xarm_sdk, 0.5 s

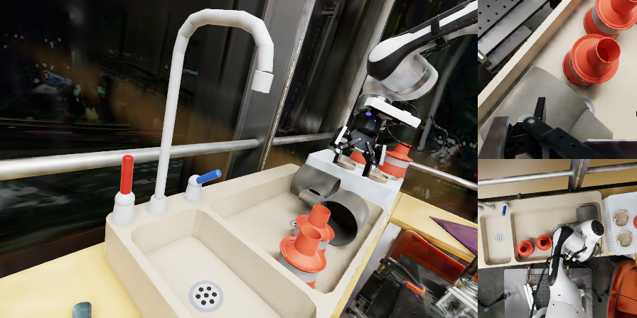R 513 -100 249, -20 44 -87, 71 68 18, 91. Camera 313 576 428, 64 -69 -34, -66 -72 23
arm.set_servo_cartesian([513.2, -99.7, 248.5, 168.4, -26.8, 138.8])
arm.set_gripper_position(850)

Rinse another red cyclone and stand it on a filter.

arm.set_servo_cartesian([464.7, 25.6, 208.8, 169.7, -48.1, 99.5])
